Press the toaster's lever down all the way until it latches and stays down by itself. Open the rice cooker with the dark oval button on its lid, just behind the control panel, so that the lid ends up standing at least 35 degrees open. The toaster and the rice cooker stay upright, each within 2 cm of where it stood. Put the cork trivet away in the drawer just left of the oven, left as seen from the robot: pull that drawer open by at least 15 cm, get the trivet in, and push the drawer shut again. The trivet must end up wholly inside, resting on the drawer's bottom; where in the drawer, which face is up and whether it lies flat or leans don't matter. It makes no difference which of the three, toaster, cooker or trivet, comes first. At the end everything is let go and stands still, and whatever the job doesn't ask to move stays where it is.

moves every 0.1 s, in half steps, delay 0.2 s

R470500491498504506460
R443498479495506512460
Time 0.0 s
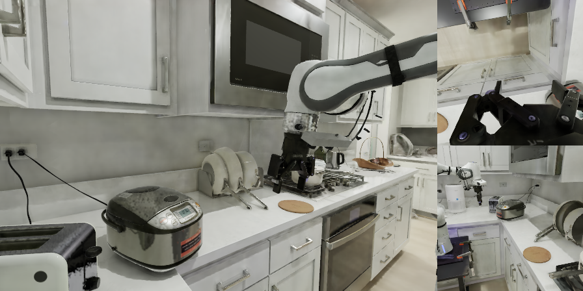C505 R551550397490599505412494454087e640484305

R415498470493510516460
R425498476495510514460
R419496478495510514460
R411492478495512516460
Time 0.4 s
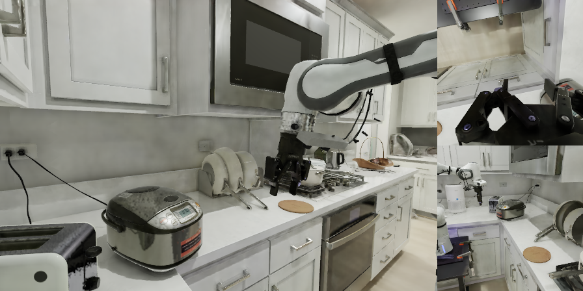C505 R545551394486599503411488455061e640483306

R399490473493514520460
R417490480495512514463
R417490478495512516473
R411490478493512516482
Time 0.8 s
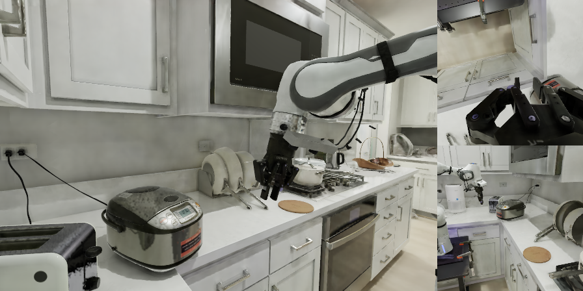C505 R534551390479598501411481460023e638482308

R399490473493512520492
R417490478493510514500
R413492478493512516500
R407490475493512518500
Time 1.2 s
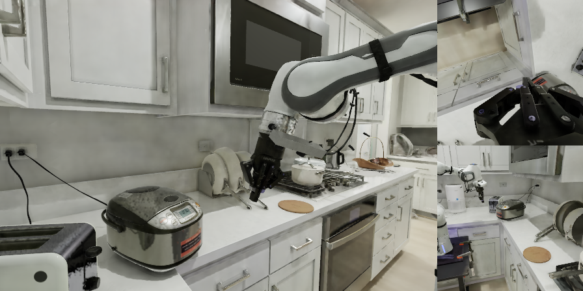C505 R523550386471596500411473464000e636480311

R397490473493514520500
R417490478493510514500
R415490476493512514500
R409488475491512518500
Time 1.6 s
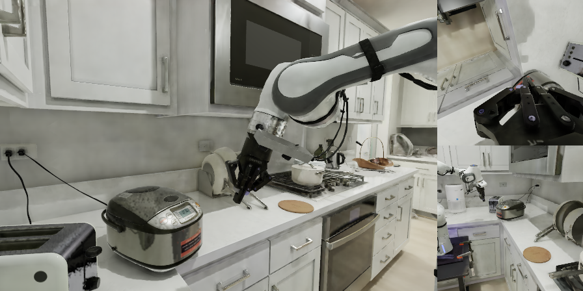C505 R512550382464593499411466469000e634479313

R397488471491514520500
R415492476493510516500
R413492476493512516500
R407490475491512518500
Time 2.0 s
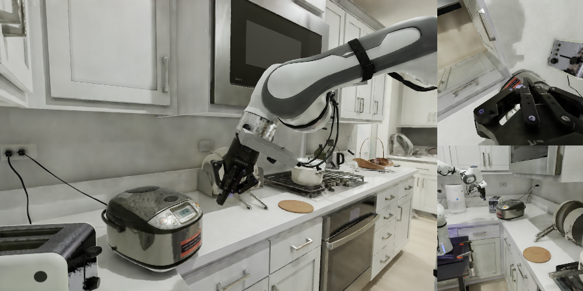C505 R501550378457590498413458474000e630477316

R397488471491514520500
R415490476491510516500
R413492476491510516500
R407490473491512518500
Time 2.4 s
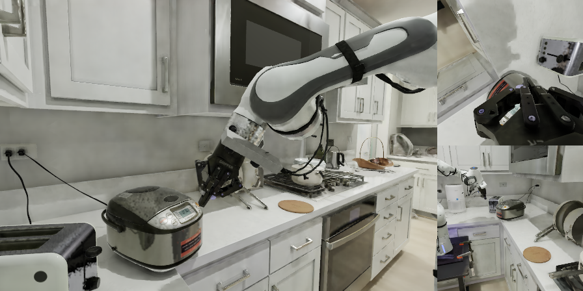C505 R490549375451587498415451479000e626476319

R395488471491514520500
R413490474491510516500
R411490474491510516500
R407490473489512517500
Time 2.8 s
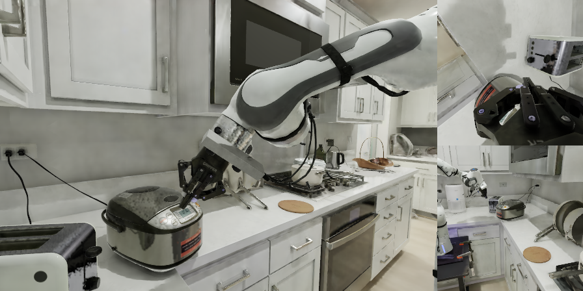C505 R481549371445584498418445484000e622475323

R399488471489512519500
R413490474491510518500
R421492478491510516500
R429490482491510514500
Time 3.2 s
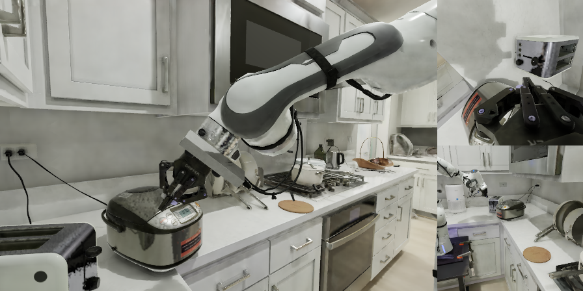C505 R470549367439579498421439488000e616474327

R435488483491508514500
R441488485493508512500
R449488487494506510500
R456490490494506510500
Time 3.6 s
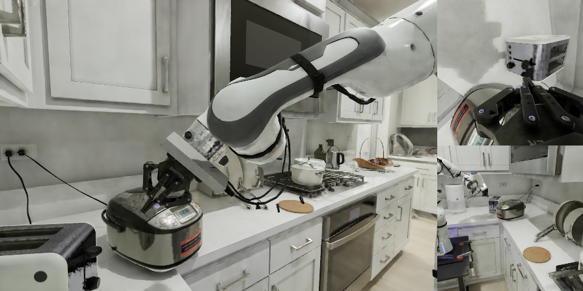C505 R460549364434575498425434493000e610474331

R460490492496506508500
R464490492496506508500
R464490492496506508500
R464490492498504508500
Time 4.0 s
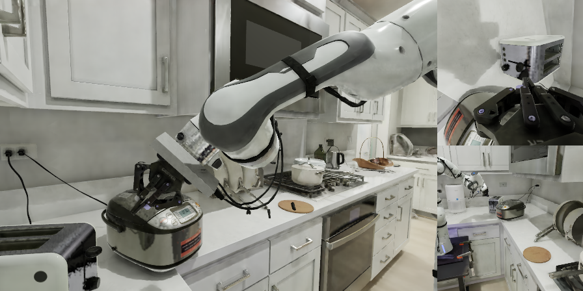C505 R456549363432573498427432496000e606474333

R470490495498504506500
R476490497498504504500
R482490499
R484490501
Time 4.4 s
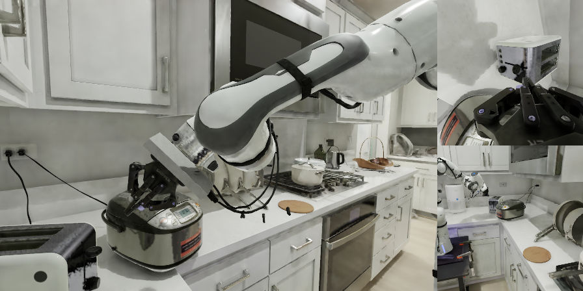C505 R453549361431572498428431497000e605474334

R486490501
R486490501
R488492501
R492496502
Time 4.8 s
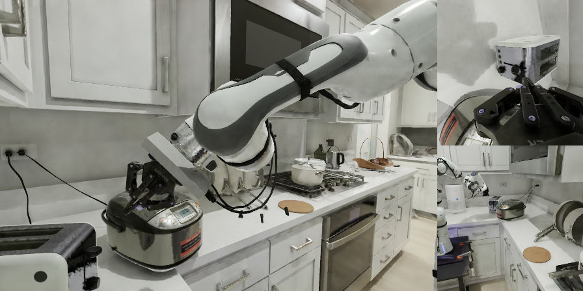C505 R452548361431572498428431498000e604474334

R496498502
hold
hold
hold
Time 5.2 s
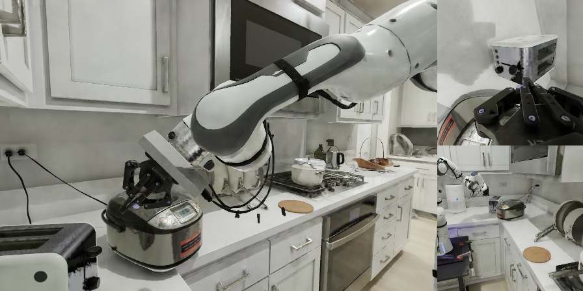C505 R451547361430571499429430499000e603474335

hold
R478520505
R455538510
R445546509
R431558513
R423562516
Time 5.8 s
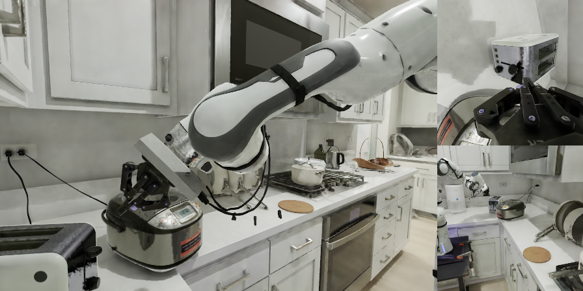C505 R448549362430571500429430498000e600475337

R423558514
R427566514
R431574515
R448560507
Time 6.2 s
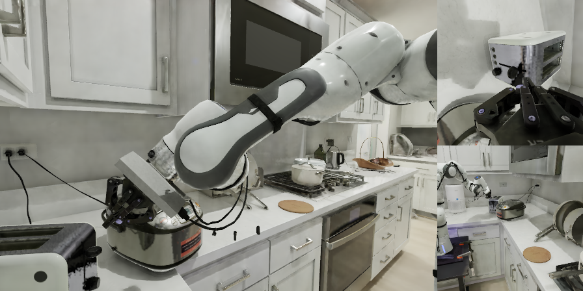C505 R439558364430571500429430498000e590478346

R464562500
R480564499
R490572498
R496582500
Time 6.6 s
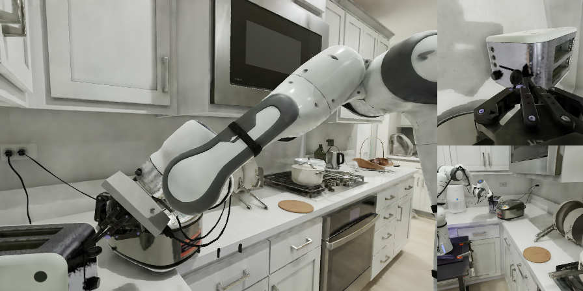C505 R433567365430571498429430499000e581482353

R500584500
R506590498
R510588499
R512572497502496494500
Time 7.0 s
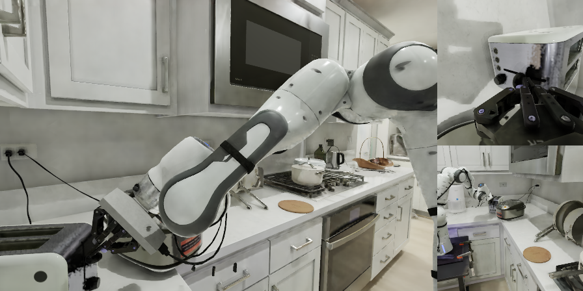C505 R430575366428569498431428500000e576486355

R512564497504496494500
R514558497504496494500
R514556499504496494500
R514554499504496494500
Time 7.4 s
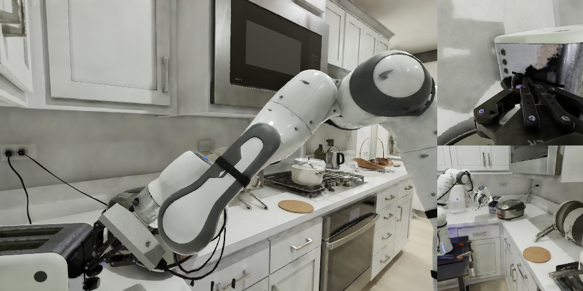C505 R430582366428569498431428501000e573488357

R516554499504496494500
R516552499504496494500
R516552499504496494500
R516550499506496494500
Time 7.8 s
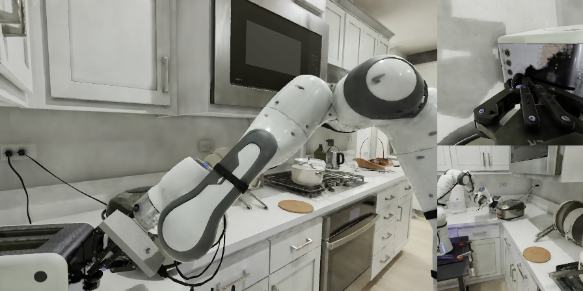C505 R430585366428569498431428501000e571490359

R516544497506496494500
R516540497506496494500
R516534497504496494500
R516532499504496494500
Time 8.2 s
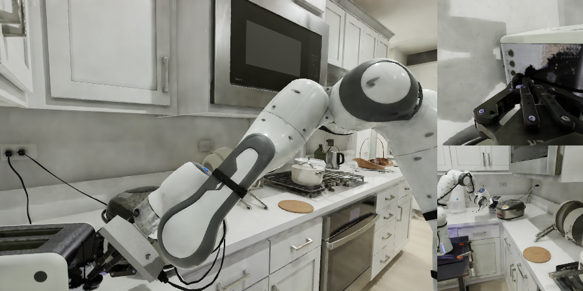C505 R430588366428569498431428501000e570491359

R516532499504496494500
R516532499504496494500
R516530499504496494500
R516524499504498494500
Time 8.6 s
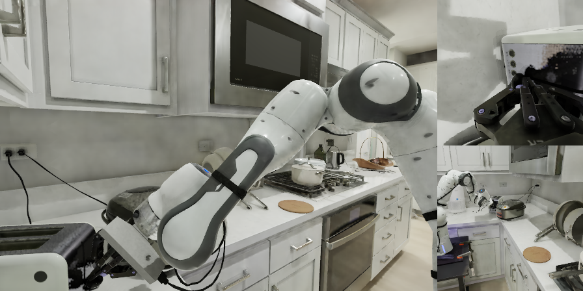C505 R430588366428569498431428500000e570491359

R516524499502498494500
R516524499502498494500
R516524499500498494500
R518488499500500496500
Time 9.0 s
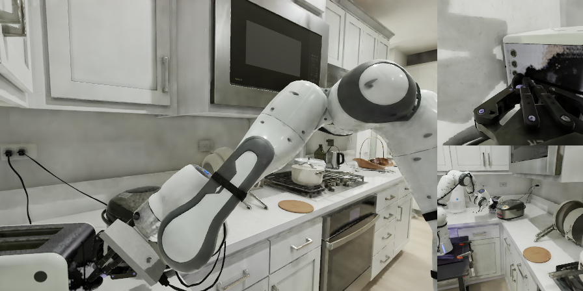C505 R430589365427569498431427499000e570491359

R522454501500500498500
R540412502
R558378501498500498500
R580362508498504494500
R597358515500506492500
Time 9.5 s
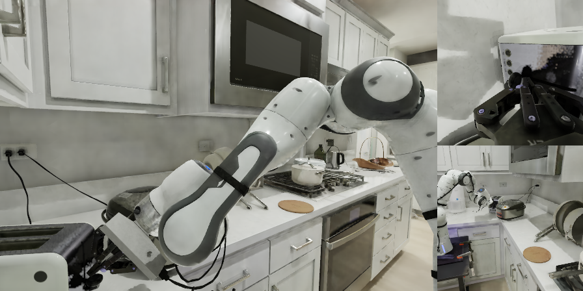C505 R430583365426567498432426499000e573489359

R608376539501516484500
R615396558501524476500
R607426571501530472500
R594440575499534474500
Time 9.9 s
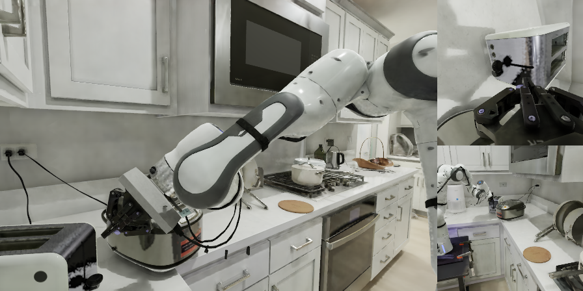C505 R438563370427568498432427505000e587480355

R579454566499534476500
R573460568497534478500
R569460572497534478500
R563458569497532480500
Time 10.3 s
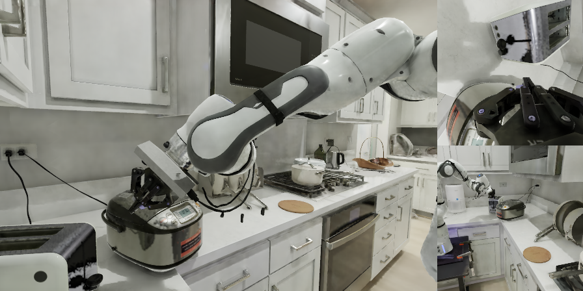C505 R449555380435576508426435515000e597476344

R559452571497534478500
R559448571495534478500
R555448565495534480500
R553450569495534480500
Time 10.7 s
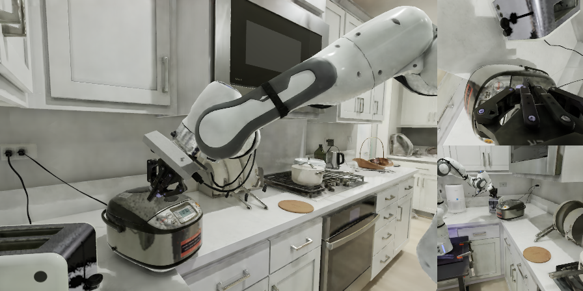C505 R457551391444582515423442528000e599475340

R553456571495532480500
R549460569495532482500
R536468548497524486500
R522486539497516490500
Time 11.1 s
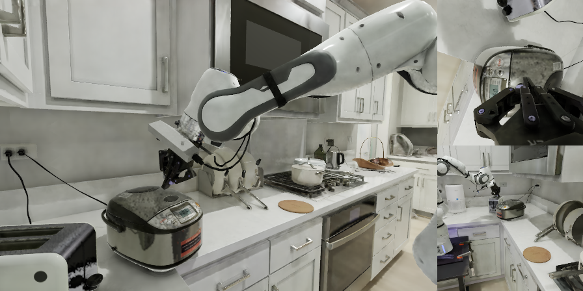C505 R464546403455587522424450541000e600475339

R513502529496510494500
R509510528496508494500
R507512526496508494500
R503508524496508496500
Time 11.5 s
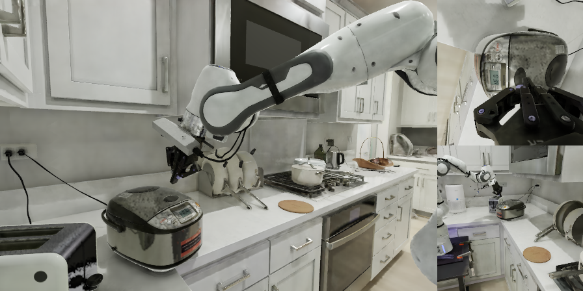C505 R468545409460588525425453547000e600475341

R501502518496506496500
R501498516496506498500
R501496514498506498500
R503496514498506498500
